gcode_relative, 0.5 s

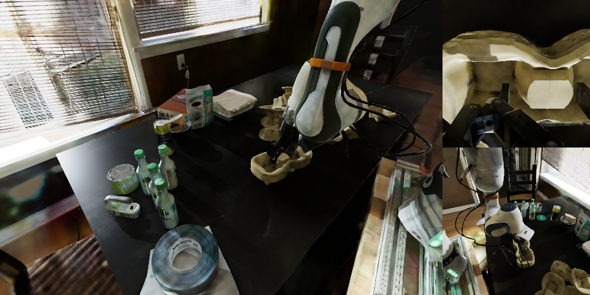R 398 -85 62, 20 -7 -98, 36 93 1, 74. Camera 199 506 540, 50 -64 -58, -80 -59 -4

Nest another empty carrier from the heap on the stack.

G91 G1 X-9.3 Y-13.4 Z36.6 A-4.4 B2.2 C14.4 S73.6
